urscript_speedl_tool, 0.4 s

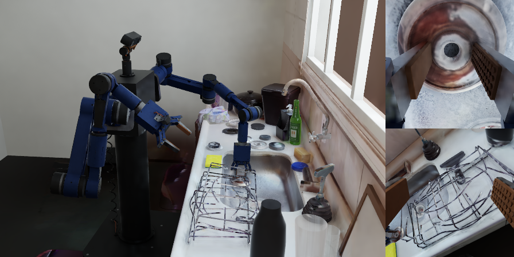R -28 494 1216, 78 61 -13, -46 43 -77, 75. L 240 897 1743, 0 100 0, 99 0 -11, 39. Base. Camera 790, 0 34 94, 100 0 0

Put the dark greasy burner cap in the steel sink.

speedl(in_tool([0.000, 0.000, 0.000, 0.00, 0.00, 0.00]), a=5) # right
rq_move(0) # right
speedl(in_tool([-0.003, -0.010, -0.023, 0.00, 0.01, 0.02]), a=5) # left
rq_move(0) # left
set_base([0.000, 0.000, 0.000])
